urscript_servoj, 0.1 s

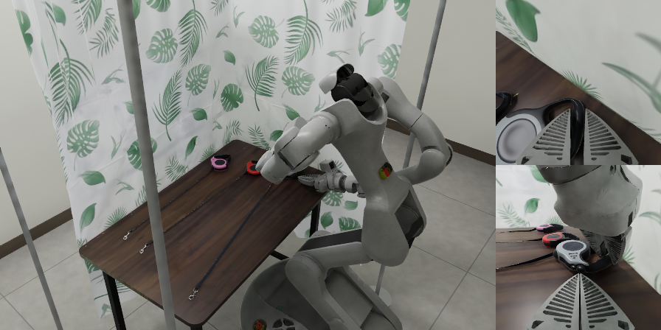R joints -117 2 0 -117 1 19 -6, 277 -266 19, 92 -13 -38, -14 -99 0, 0. L joints 14 -14 76 -79 -77 56 56, 338 -344 27, 33 -42 -85, -78 -62 0, 22. Camera -562 1275 1283, 49 -66 -56, -81 -59 0
servoj([-2.0488, 0.0389, -0.0051, -2.0395, 0.0244, 0.3237, -0.1008]) # right
rq_move(255) # right
servoj([0.2432, -0.2396, 1.3211, -1.3792, -1.3475, 0.9810, 0.9750]) # left
rq_move(208) # left

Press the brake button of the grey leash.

servoj([-2.0402, 0.0378, -0.0030, -2.0508, 0.0262, 0.3066, -0.0998]) # right
rq_move(255) # left
